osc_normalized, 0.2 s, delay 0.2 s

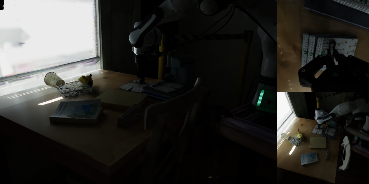R 631 241 45, -1 -1 -100, -45 89 -1, 17. Camera -438 1104 449, 75 -58 -33, -62 -79 0

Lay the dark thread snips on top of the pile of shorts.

[-0.001, 0.000, -0.004, 0.000, 0.000, 0.000, 1.00]
